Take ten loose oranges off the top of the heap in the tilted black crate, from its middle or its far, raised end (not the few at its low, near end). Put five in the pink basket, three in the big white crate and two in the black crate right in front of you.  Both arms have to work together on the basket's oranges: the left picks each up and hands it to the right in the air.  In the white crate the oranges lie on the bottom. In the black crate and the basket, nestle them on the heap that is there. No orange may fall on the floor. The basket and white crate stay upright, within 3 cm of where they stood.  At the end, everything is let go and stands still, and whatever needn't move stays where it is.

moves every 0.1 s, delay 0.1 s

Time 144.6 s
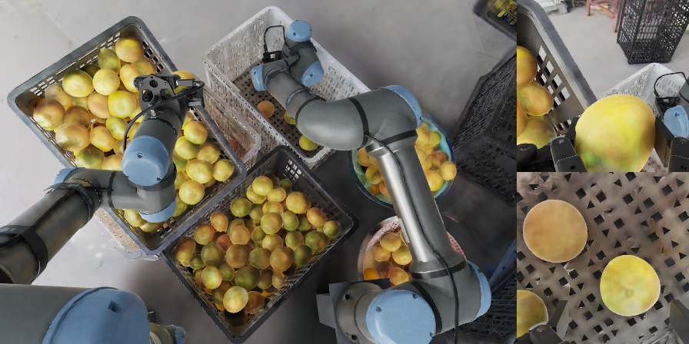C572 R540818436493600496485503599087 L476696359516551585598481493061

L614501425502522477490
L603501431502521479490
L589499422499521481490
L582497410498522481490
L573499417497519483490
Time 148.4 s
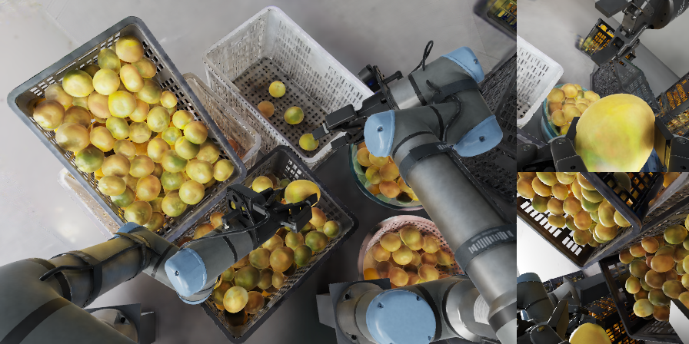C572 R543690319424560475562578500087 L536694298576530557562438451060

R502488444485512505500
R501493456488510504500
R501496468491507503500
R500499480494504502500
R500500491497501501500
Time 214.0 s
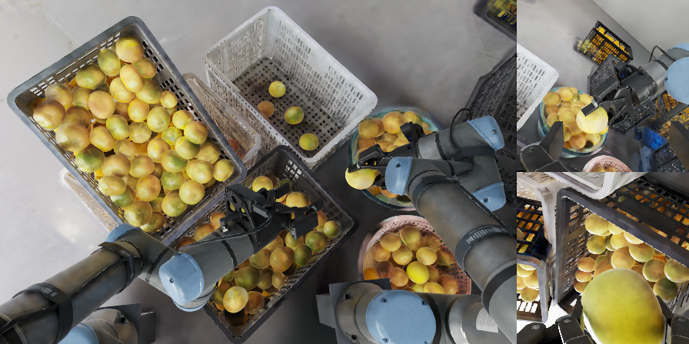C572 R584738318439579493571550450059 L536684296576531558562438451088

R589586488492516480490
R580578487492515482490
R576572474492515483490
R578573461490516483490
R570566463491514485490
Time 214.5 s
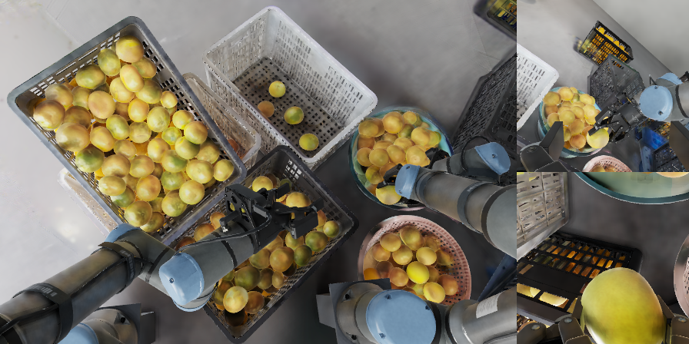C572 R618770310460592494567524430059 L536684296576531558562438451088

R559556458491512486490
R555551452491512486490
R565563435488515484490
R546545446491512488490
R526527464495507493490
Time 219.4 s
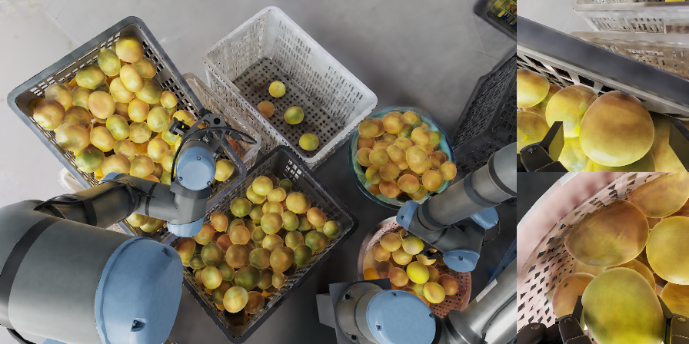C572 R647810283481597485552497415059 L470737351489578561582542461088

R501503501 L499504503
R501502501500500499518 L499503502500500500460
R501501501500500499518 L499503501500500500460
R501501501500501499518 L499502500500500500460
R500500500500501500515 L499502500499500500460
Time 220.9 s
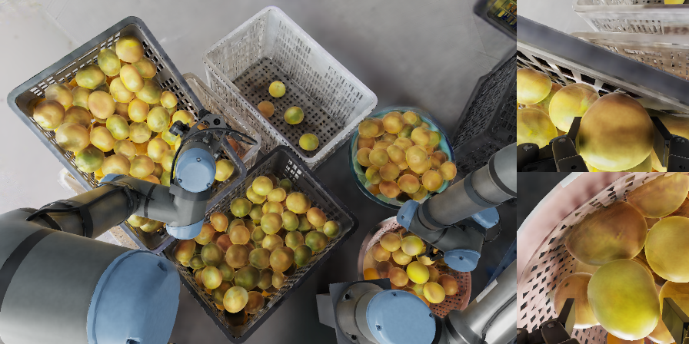C572 R647808283482597485551496414077 L470733348489578561582542461059

R500490501500500500510 L501488489
R500490501500500500510 L502487490
R500490501500500500510 L502488489
R499490501 L502488489
R499490501 L502488489
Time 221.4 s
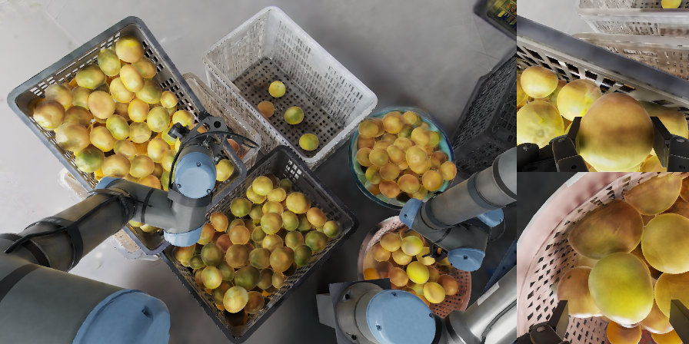C572 R647804284482597485551496414087 L471727343489578561582542461059

R499490501 L501487490
R500490501 L502488489
R500490501 L501488489
R500494501 L501493492
R500497501 L500497497
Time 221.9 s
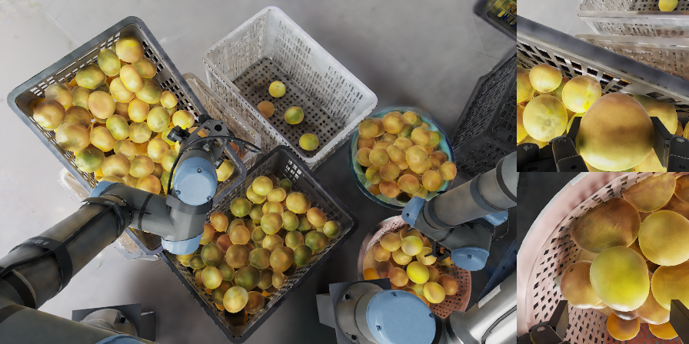C572 R647800284482597485551496414087 L472721339489578561582542461059

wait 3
L504501499500500499490
L515499498503499493490
L531496497506499485490
L547492493508499477490
L560488488509500471490
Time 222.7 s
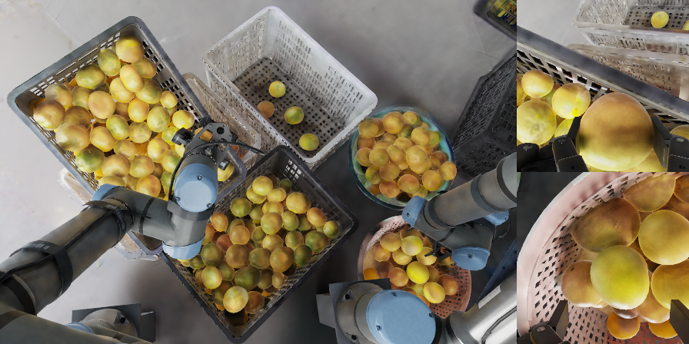C572 R646799284482597485551496414087 L484719338504574567589527465059

L570483480508500466490
L575477472507502462490
L576472463504504460490
L573468455502507460490
L568466447499509462490
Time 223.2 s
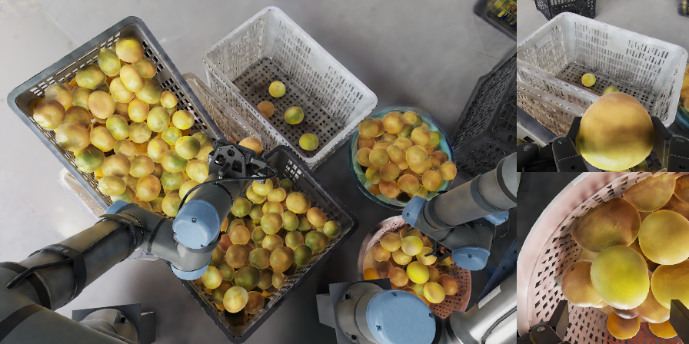C572 R646799284482597485551496414087 L513709325542556571590481462059

L560466443498510465490
L549468443496510469490
L538473448495510475490
L526479458496509482490
L516488473497506489490
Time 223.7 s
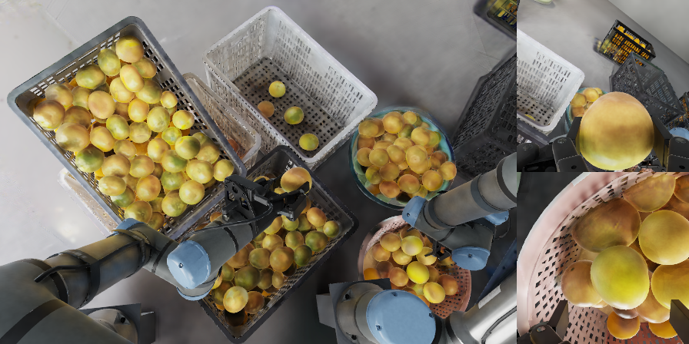C572 R647799284482597485551496414087 L534695302573533560566442452059

L507496487499503495490
L502500496
hold
hold
hold
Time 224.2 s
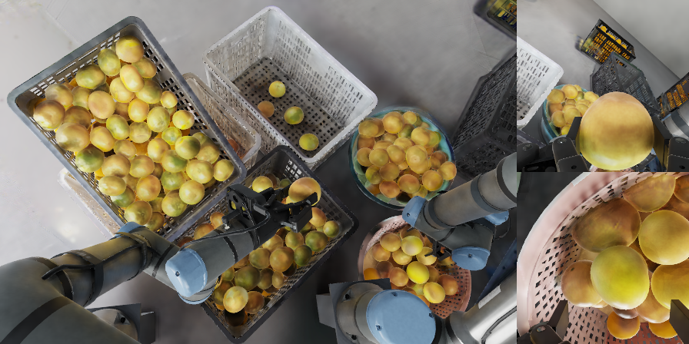C572 R646799284482597485551496414087 L536694298576530558562439451059

R497497503501499501500
R489489514502496503500
R477476530505493507500
R462461545507490511500
R448446555509487514500
R432433558510484517500
R418420555511482519500
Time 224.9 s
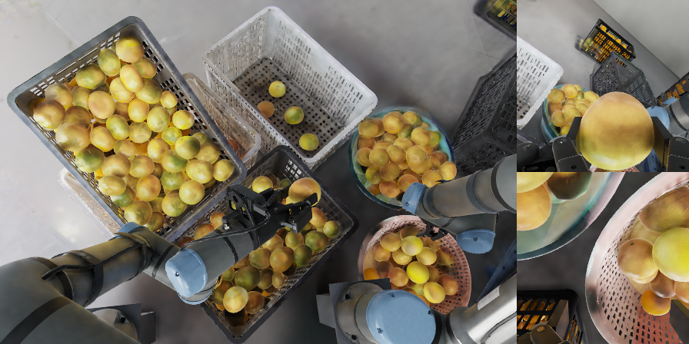C572 R628781303467594491564515424087 L536694298576530558562439451059

R407409547512481522500
R399399536512480523500
R394393521511480524500
R395390504509480524500
R400391489508481524500
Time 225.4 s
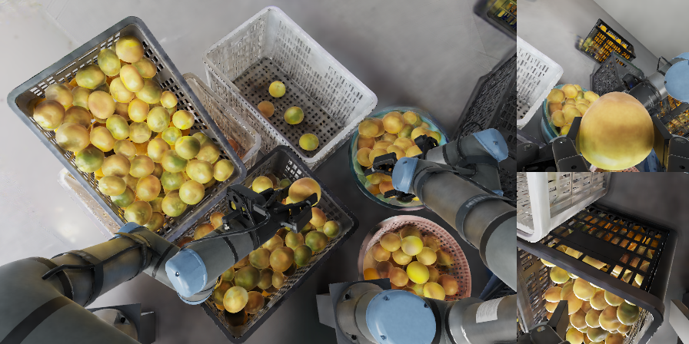C572 R579731317435576490570554454087 L536694298576530558562439451059

R410395477507482523500
R421404468506484522500
R436415464505486519500
R450430465503489516500
R465447471502492512500
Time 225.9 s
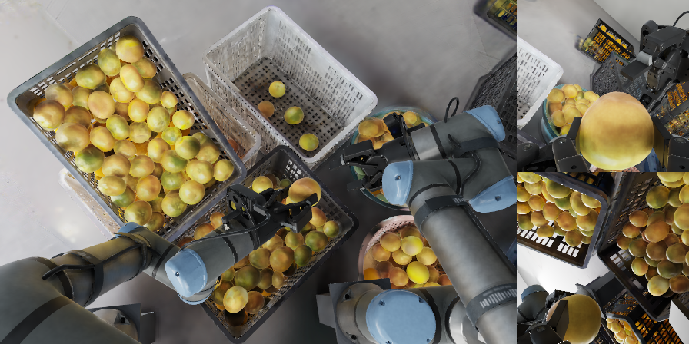C572 R549694304420556480559576473087 L536694298576530558562439451059

R480468481501495508500
R492486491501498503500
R498497498
hold
hold
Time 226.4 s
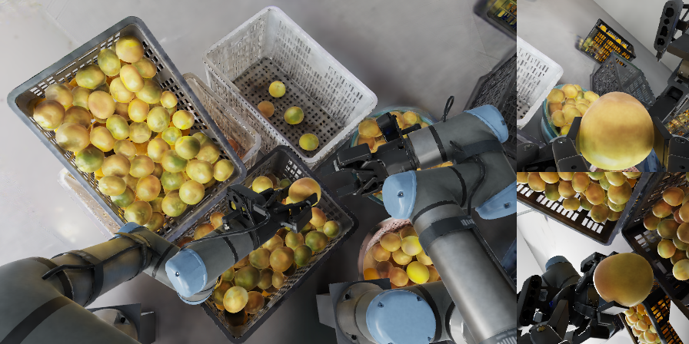C572 R544686299417551477555580476087 L536694298576530558562439451059

hold
R498506500 L501499501
R496511500 L502498501
R494514500 L503498502
R494514500 L504497501
R493511500 L504496501
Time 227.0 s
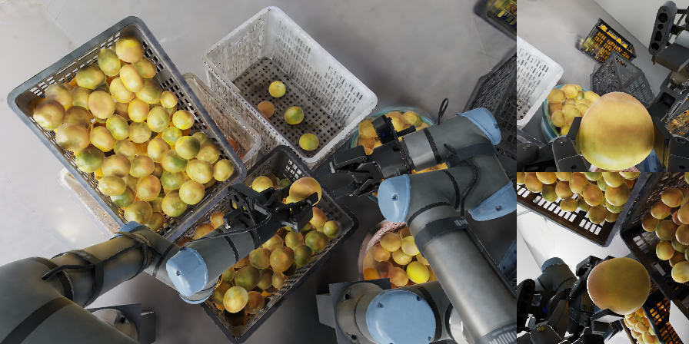C572 R542690299417551477556580476087 L537694299576530558562439451059

R492509499 L505497500
R491507498 L507495502
R491507497 L510493502
R492505497 L509494503
R494504498 L507494501
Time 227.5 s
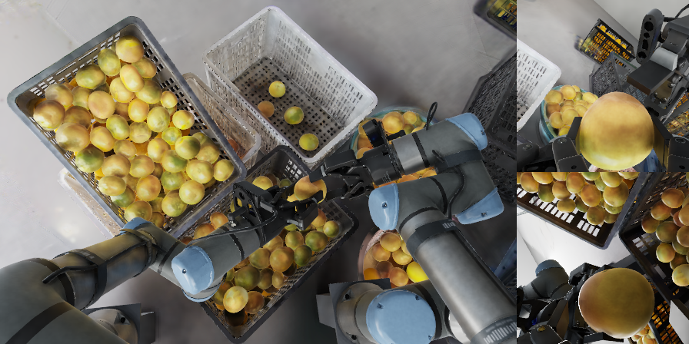C572 R539694299417551477556580476087 L540692300576530558562439451059

R496503499 L504496501
R497502500 L504497500
R498501500500500501460 L502497500
R498501499500500501460 L502497500
R499501499500500500460 L501498501
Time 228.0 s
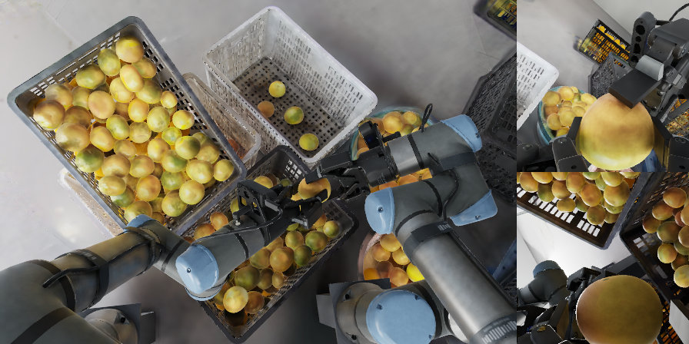C572 R537694298417550477555580476072 L541691300576530558562439451059

R500501500500500500460 L501498501
R503500501499499500460 L501497500
R501501500500500499460 L500498500
R502501500499500499460 L501497500
R501501501500500499460 L500498500
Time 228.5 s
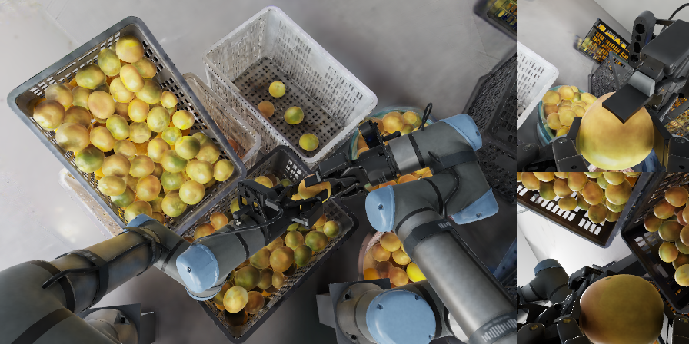C572 R537694298417550477555580476061 L541691300576531557562439451058

R501502501 L500498500500499500530
L499497500500499500530
L499497499500500500530
L500498499500500499523
R503496501 L497496498500500500511
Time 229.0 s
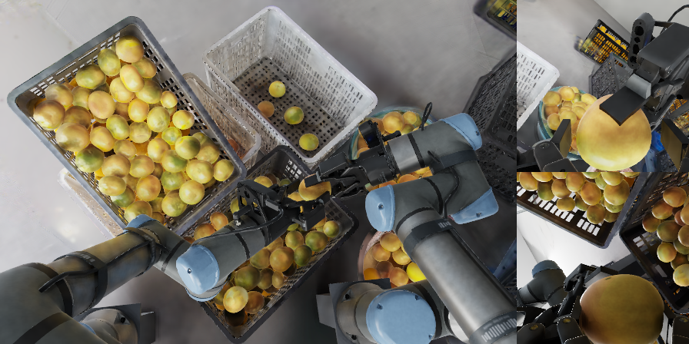C572 R538694299417551476555580476061 L541691300576531558562439451088

R506492502 L495493496
R507488502 L493490494
R507488502 L493490494
R507489502 L492490494
R508489503 L492490494
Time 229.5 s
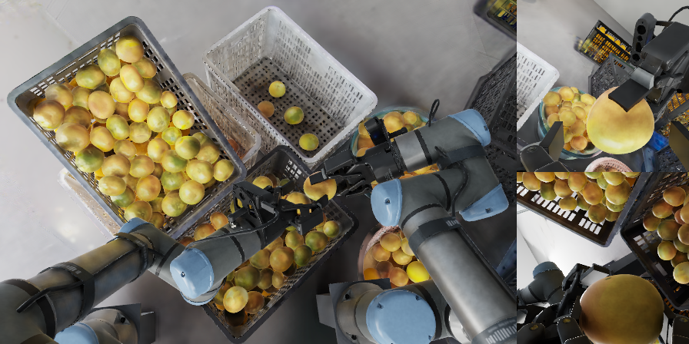C572 R540690299417550476555580476061 L538687298576531558562439451088

R507489503 L492490494
R507488502 L493490494
R504492501 L495494496
R502496501 L498497498
hold
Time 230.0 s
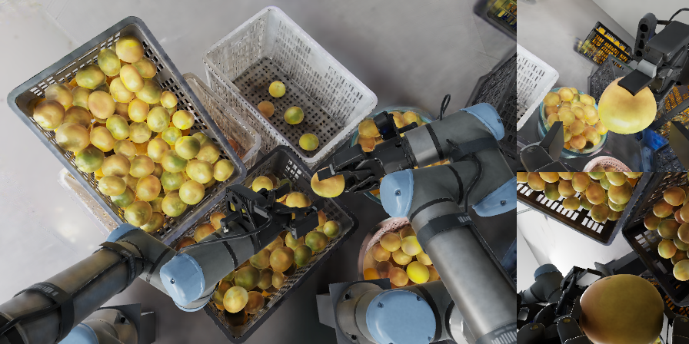C572 R543687300417550476555580476061 L536684296576531558562439451088

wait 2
R504504504501501499490
R514517513504502496490
R531537525507503492490
R551559536509504488490
R572576541511505484490
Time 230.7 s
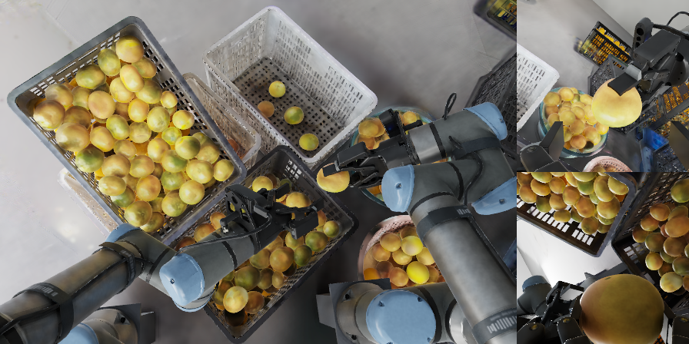C572 R552697308421559483561577480061 L536684295575531558562439451088

R592590540511505480490
R611600531510505476490
R577569516506503484490
R586571505505503483490
R601580490503502480490
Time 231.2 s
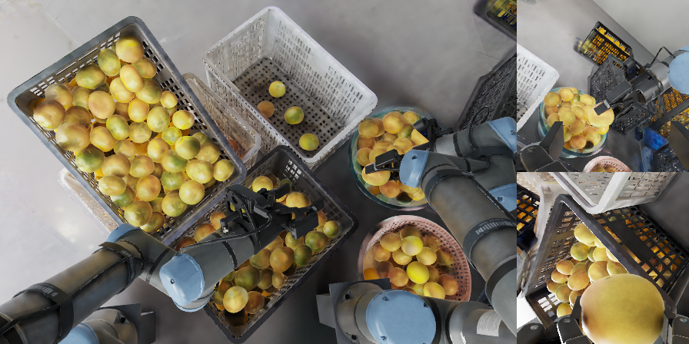C572 R589732320440580497579559485061 L536684295576531558562439451088

R592572489501502482490
R591570474499501482490
R598574458497500481490
R587566461497501484490
R578560449495500485490
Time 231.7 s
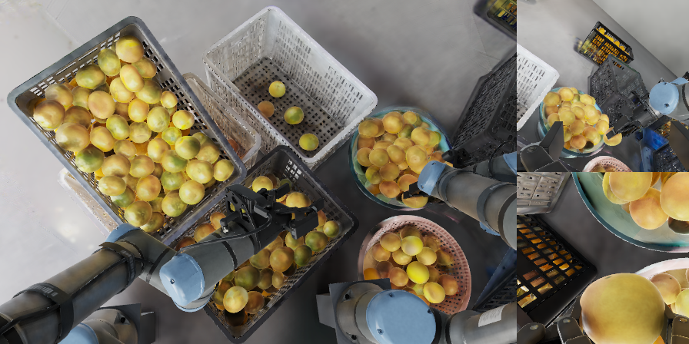C572 R638769306469595496594530483061 L536684295576531558562439451088

R576559437494500485490
R567553440494500487490
R553544438492500490490
R547540435491499490490
R554548417489499488490
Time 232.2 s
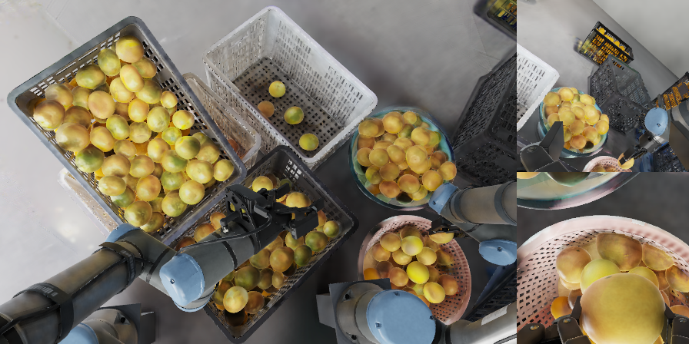C572 R665790280486598486598511481061 L536684295576531558562439451088

R535534435492499492490
R518520458495500496490
R507509481497500499490
R502502495
hold
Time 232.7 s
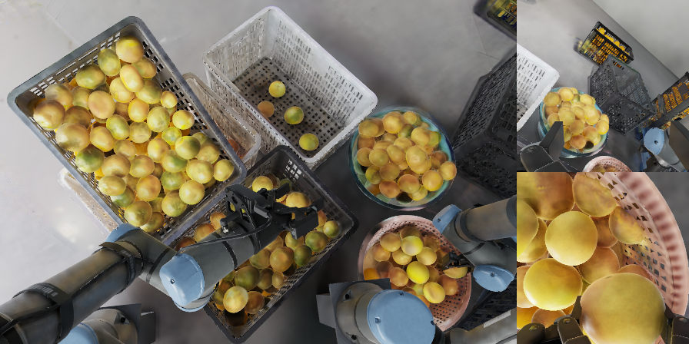C572 R674799263494597478598502481061 L536684295576531558562439451088

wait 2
R499505499
R500511500
R500515500
R501515501
R500514500
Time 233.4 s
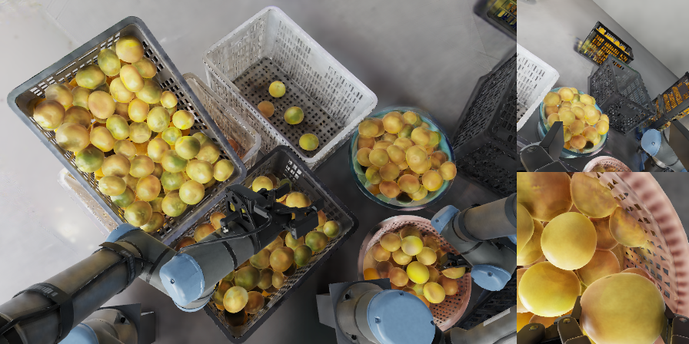C572 R674804263494597478598502481061 L536684295576531558562439451088

R501514501
R500514500
R500514500
R499514500
R500513500
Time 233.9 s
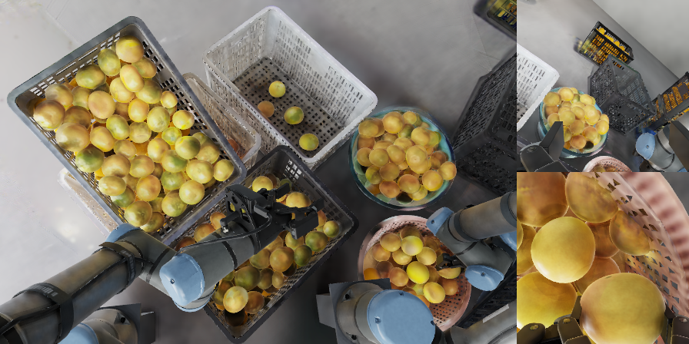C572 R674809263494597478598502481061 L536684295576531558562439451088

R500511500
R500508500
R500505500
R500503500
R500502500500500500518
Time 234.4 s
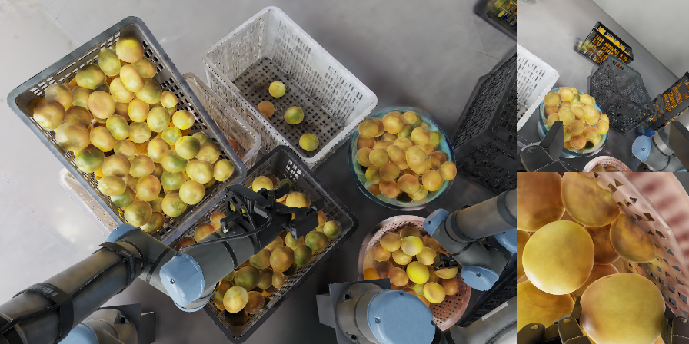C572 R674813263494597478598502481060 L536684295576531558562439451088

R500502500500500500518
R500501500500500500518
R500501500500500499515
hold
hold
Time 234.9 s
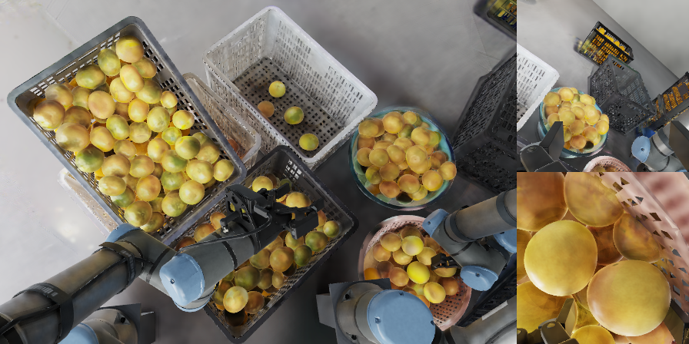C572 R674813263494597478598502481078 L536684295576531558562439451088

R502494500
R502488500
R502483501500500500509
R500482500500500500509
R500482500501500500509
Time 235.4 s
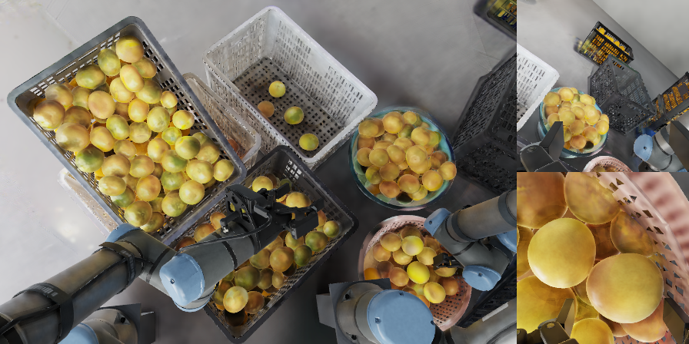C572 R674808263494597478598502481087 L536684295576531558562439451088

R500482500
R501483501
R500483501
R500483500
R500483500
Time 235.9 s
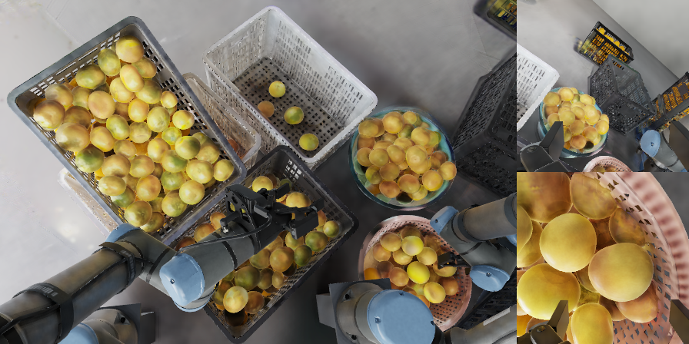C572 R674801263494598479598502481087 L536684296576531558562439451088

R500483500
R500483500
R500483500
R500483500
R500483500
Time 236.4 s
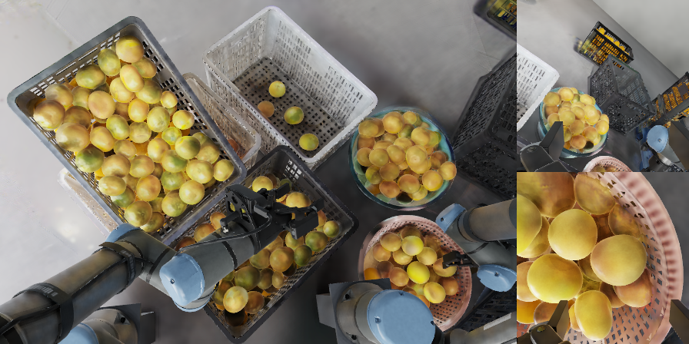C572 R675794263494598479598502481087 L536684296576531558562439451088

R500483500
R500489500
R500494500
hold
hold
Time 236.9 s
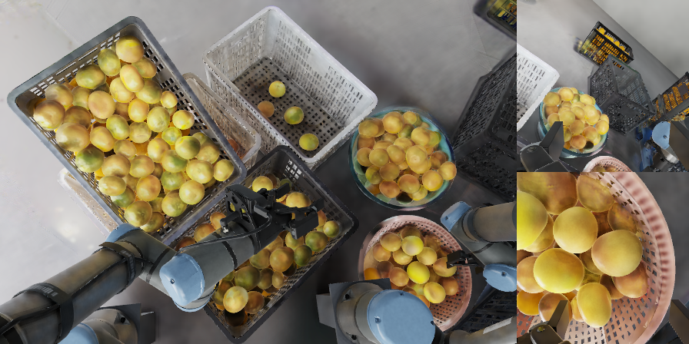C572 R675790263494598479598502481087 L536684296576531558562439451088

hold
hold
hold
hold
hold
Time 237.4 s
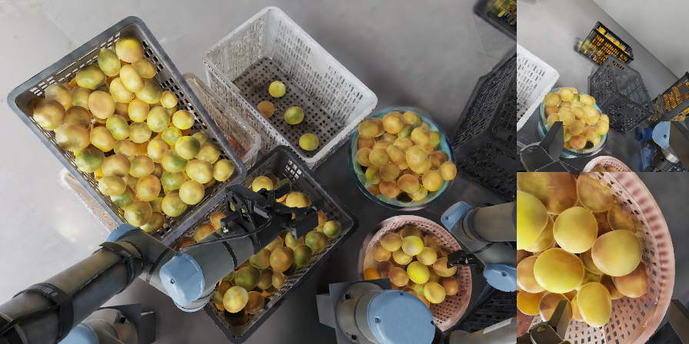C572 R675789263494598479598502481087 L536684296576531558562439451088

hold
hold
hold
hold
hold
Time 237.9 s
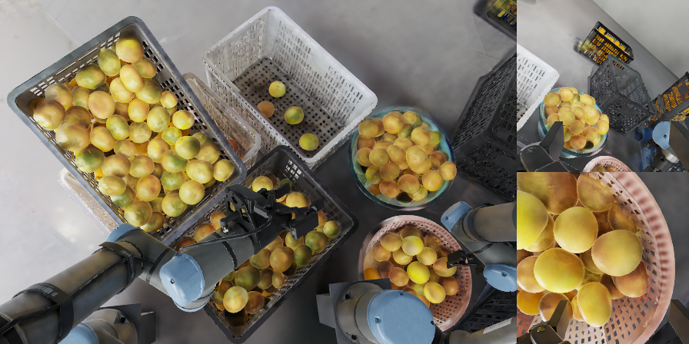C572 R675789263494598479598502481087 L536684296576531558562439451088

done
